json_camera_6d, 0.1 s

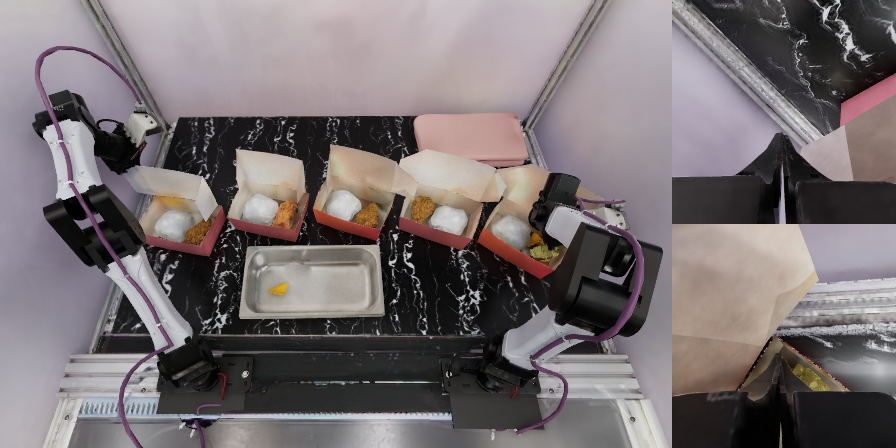R 554 35 891, 78 21 59, 0 94 -34, 0. L -502 -147 923, 24 2 97, 66 73 -17, 0. Camera 853, -1 -51 -86
{"right": {"position": [0.554, 0.035, 0.891], "rotation": [0.623, -0.266, -0.736, 0.002, 0.941, -0.339], "gripper": 0.000}, "left": {"position": [-0.502, -0.147, 0.923], "rotation": [0.710, -0.686, -0.160, 0.664, 0.727, -0.174], "gripper": 0.000}}

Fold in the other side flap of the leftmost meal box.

{"right": {"position": [0.541, 0.054, 0.899], "rotation": [0.640, -0.260, -0.723, -0.021, 0.935, -0.355], "gripper": 0.000}, "left": {"position": [-0.515, -0.139, 0.896], "rotation": [0.544, -0.837, -0.060, 0.832, 0.547, -0.091], "gripper": 0.000}}
